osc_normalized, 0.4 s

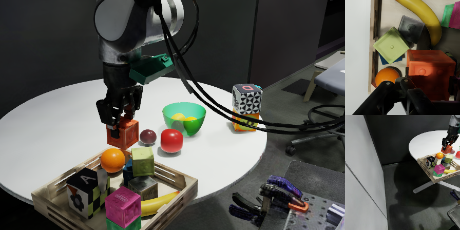R 537 -5 201, 2 3 -100, 0 100 3, 48. Camera 102 525 570, 44 -78 -44, -87 -49 0

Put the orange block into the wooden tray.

[0.269, 0.331, -0.246, -0.006, -0.006, 0.021, 0.81]
